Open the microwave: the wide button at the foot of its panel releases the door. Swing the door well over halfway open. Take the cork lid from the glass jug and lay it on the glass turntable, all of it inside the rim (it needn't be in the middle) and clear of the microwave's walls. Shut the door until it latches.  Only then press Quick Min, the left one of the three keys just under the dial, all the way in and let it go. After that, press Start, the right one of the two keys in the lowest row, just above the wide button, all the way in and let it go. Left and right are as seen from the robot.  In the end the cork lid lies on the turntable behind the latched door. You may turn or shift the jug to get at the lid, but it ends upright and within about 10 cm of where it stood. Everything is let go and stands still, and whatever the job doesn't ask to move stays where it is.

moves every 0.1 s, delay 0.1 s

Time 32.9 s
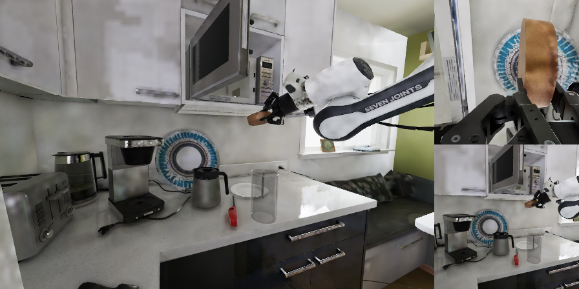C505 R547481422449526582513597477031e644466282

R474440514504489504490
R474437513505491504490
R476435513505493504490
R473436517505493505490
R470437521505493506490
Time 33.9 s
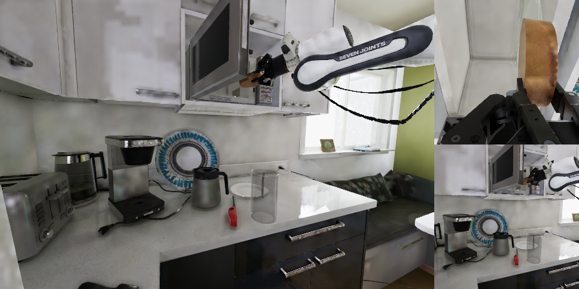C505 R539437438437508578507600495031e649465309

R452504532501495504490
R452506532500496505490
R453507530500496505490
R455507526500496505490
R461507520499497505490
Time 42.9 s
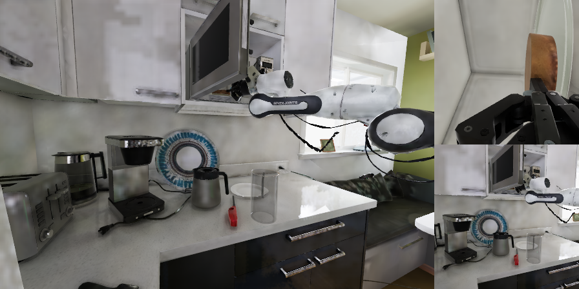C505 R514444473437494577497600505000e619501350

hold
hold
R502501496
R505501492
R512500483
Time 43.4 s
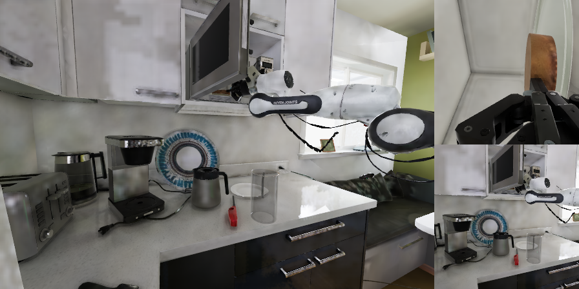C505 R514444473436494577497600505000e620500350

R520498475
R529497466
R536498459
R538501457497500500500
R538503452494499498500
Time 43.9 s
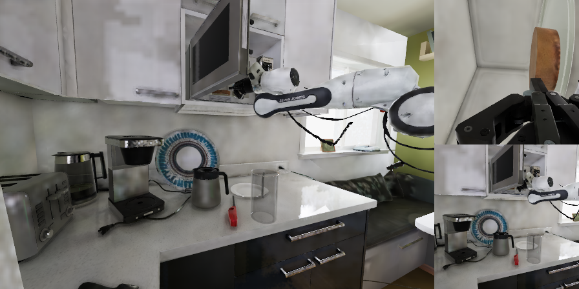C505 R517441465436492577497600507000e626488342

R537506448493499497500
R534506444492499496500
R528508452493499496500
R525510451492499495500
R524511450491499494500
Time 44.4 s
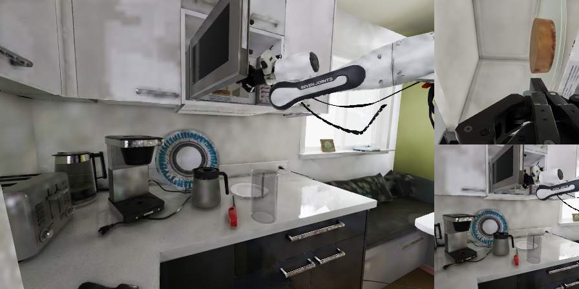C505 R525438451435498576500600502000e637473326

R525510447491499493500
R522509455493500494500
R521509453494501494500
R522510454494502495500
R523510452494503495500
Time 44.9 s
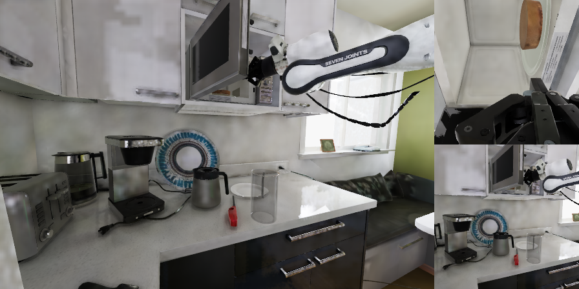C505 R528438435433508574506600494000e645467313

R522509461494503497500
R521508459495504497500
R520508457496505498500
R519508454496506498500
R518508462497506499500e521497463
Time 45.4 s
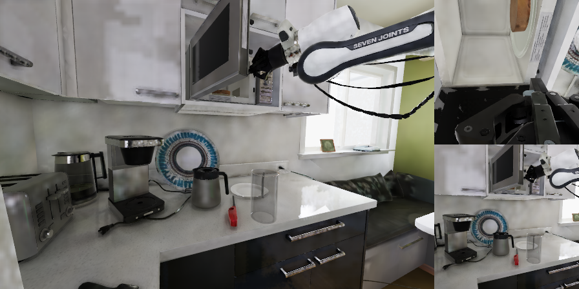C505 R530438419434515573511599490000e652464301

R518508462497507499500e519499462
R517508461497508500500
R516508456497508501500
R515507464498507501500
R516507463499508501500
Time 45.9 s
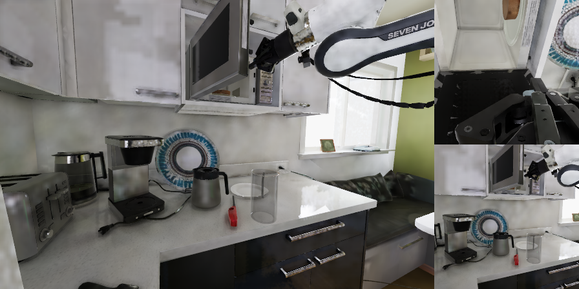C505 R530438403437519575513598486000e656464289

R517507463499509501500
R516507459499509501500
R516506467499508501500
R516506466499509501500
R516505465500509501500
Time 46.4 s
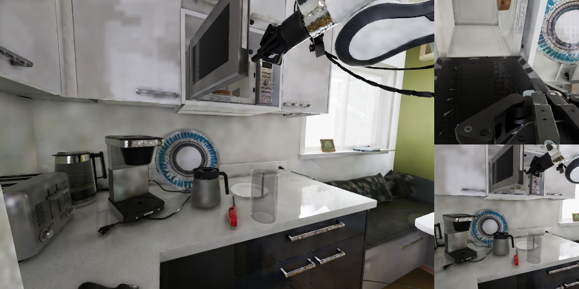C505 R531439387440521578513598484000e659465277

R515505461500509501500
R515504469500509501500
R514504469500509502500
R511503468500509502500
R508503464500509502500
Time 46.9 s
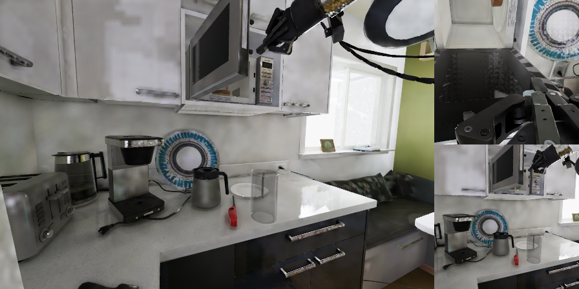C505 R531439371445523580514597482000e661468267

R508502473501508502500
R501500475501508503500
R493499477501508503500
R485498475501507503500
R487496482501507503500
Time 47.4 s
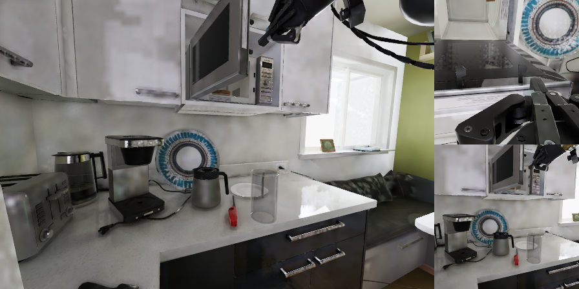C505 R528441356449525582515597480000e661471261

R481493487502506504500
R475492491502506504500
R467492491502505504500
R472492496501504504500
R470491512501503504500
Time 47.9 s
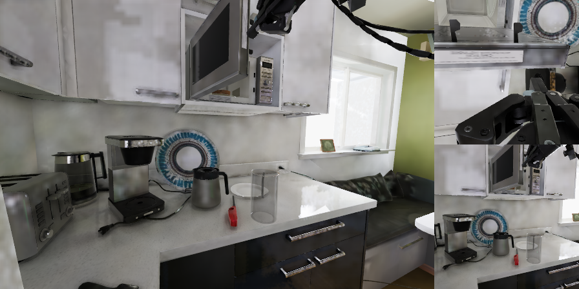C505 R518442346451525583515597480000e655472259

R469490527501503504500
R467490536500503504500
R469491545500503504500e465493536
R474490550500502505500e468493538
R489490544500502505500
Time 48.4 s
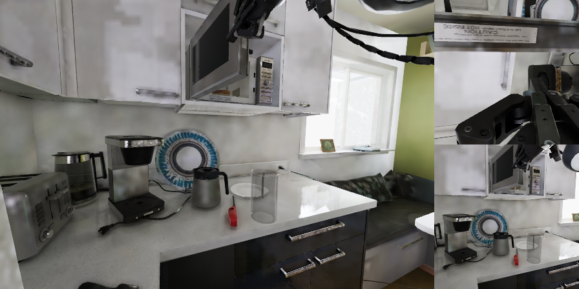C505 R507443352452525584515597480000e645470266

R500489535501501505500
R507490523502499505500
R510491516503497504500
R512494513503496503500
R514499512502496502500
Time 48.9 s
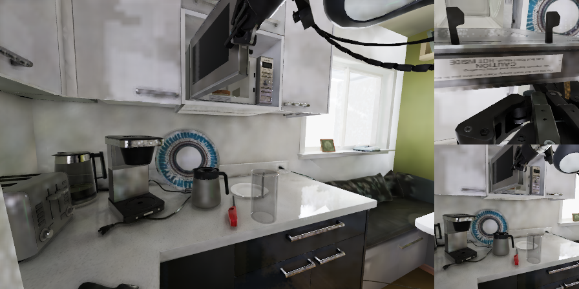C505 R507440363452525584512597479000e642469272

R514501512502496501500
R515502512502496501500
R518502515501496501500
R522503517501496502500
R530502523501497502500
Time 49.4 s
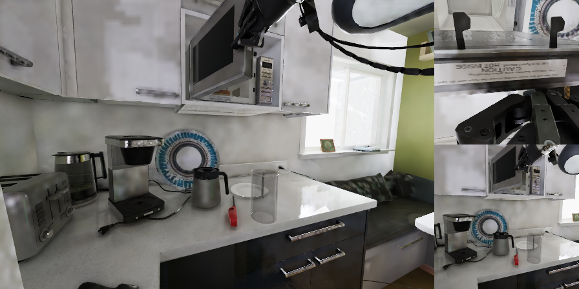C505 R512439366449524582514597480000e647468272

R537502528502498502500
R531502523
R533503526
R533503528
R537502531
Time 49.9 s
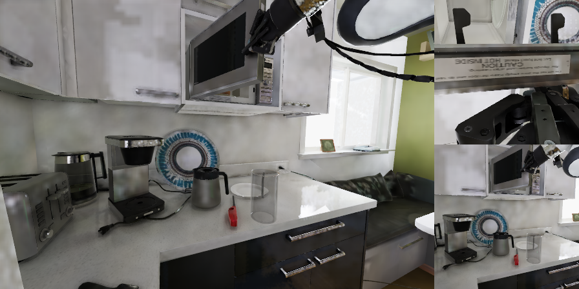C505 R521439375447524581514597480000e652467272

R531502525
R531502528
R531502529
R534501534
R529501528
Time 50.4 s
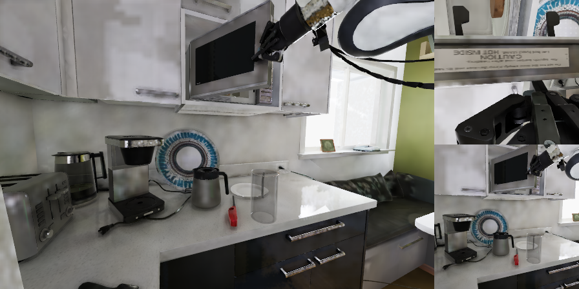C505 R532440386448524582515597481000e656466273

R528501531
R525502534501499503500
R525502539500498503500
R520502534500498503500
R519502537501498503500
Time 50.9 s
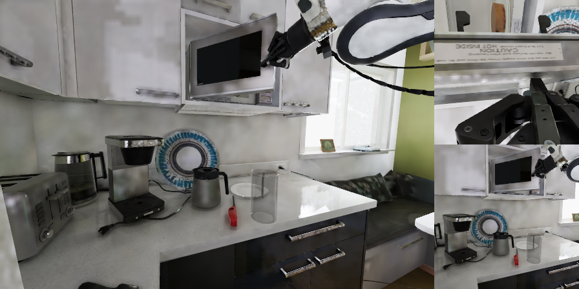C505 R542440398448524582514597480000e658465277

R517501539502498503500
R518500543502498503500
R514500536502499503500
R512499539502499503500
R510496541502499504500
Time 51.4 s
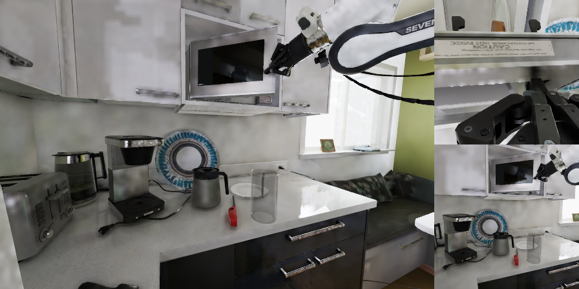C505 R548441411448524582514597481000e659464283

R510495546503498504500
R508494540503499504500
R507495543503499504500
R505494545503499504500
R504493549503499504500
